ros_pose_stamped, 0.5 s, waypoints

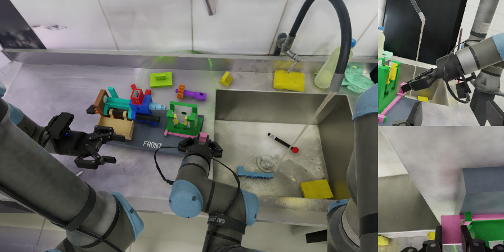R 415 22 305, 78 -7 -62, 10 99 1, 25. L 324 260 390, -6 -100 0, -96 6 27, 75. Camera 73 10 1020, 47 8 -88, 9 -100 -4
right_pose: {position: {x: 0.4153, y: 0.0218, z: 0.3047}, orientation: {x: 0.049, y: 0.900, z: -0.018, w: 0.433}}
right_gripper: {position: 0.0250}
left_pose: {position: {x: 0.3244, y: 0.2599, z: 0.3904}, orientation: {x: 0.550, y: -0.446, z: 0.410, w: 0.575}}
left_gripper: {position: 0.0752}

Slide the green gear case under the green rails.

right_pose: {position: {x: 0.4163, y: 0.0276, z: 0.3047}, orientation: {x: 0.049, y: 0.899, z: -0.018, w: 0.434}}
right_gripper: {position: 0.0000}
left_pose: {position: {x: 0.3244, y: 0.2599, z: 0.3902}, orientation: {x: 0.550, y: -0.446, z: 0.410, w: 0.575}}
left_gripper: {position: 0.0750}
